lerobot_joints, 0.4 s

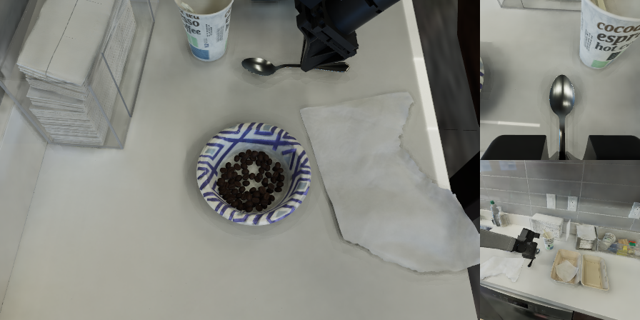R joints -10 115 71 -6 -10 -10, 470 -56 32, 65 7 -75, 9 -100 -2, 7. Camera 549 377 544, 3 -45 -89, -100 -8 1
{"j1.pos": -9.6, "j2.pos": 115.3, "j3.pos": 71.0, "j4.pos": -5.9, "j5.pos": -10.4, "j6.pos": -10.4, "grip.pos": 9}

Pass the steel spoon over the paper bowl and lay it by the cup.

{"j1.pos": -1.2, "j2.pos": 110.8, "j3.pos": 85.3, "j4.pos": -33.7, "j5.pos": -3.8, "j6.pos": -5.0, "grip.pos": 0}
